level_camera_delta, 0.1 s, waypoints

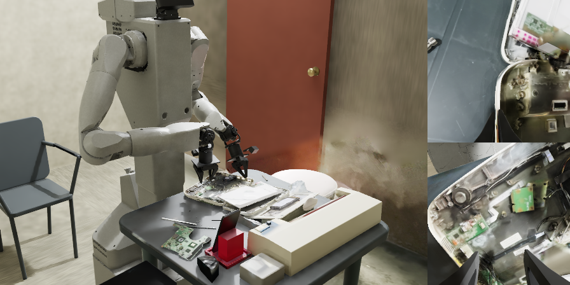R -34 820 1797, -1 99 11, 91 -4 41, 43. L 141 862 1932, 36 79 -49, -54 -26 -80, 3. Camera 894, 0 34 94, 100 0 0

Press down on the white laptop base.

R505503520496495500499 L498501499500501500497
